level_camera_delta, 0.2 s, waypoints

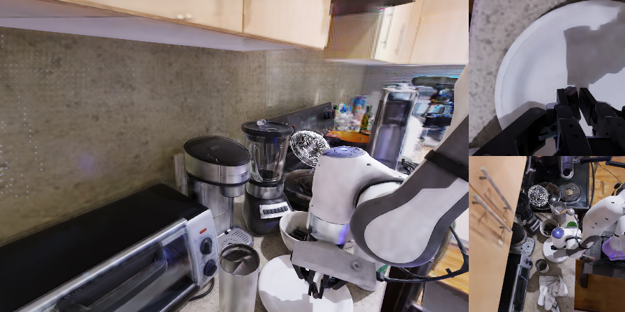R 196 479 385, 0 100 -1, -92 0 39, 16. Camera 524, 0 36 93, 100 -1 0

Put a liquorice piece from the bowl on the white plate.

R500516506502499499484
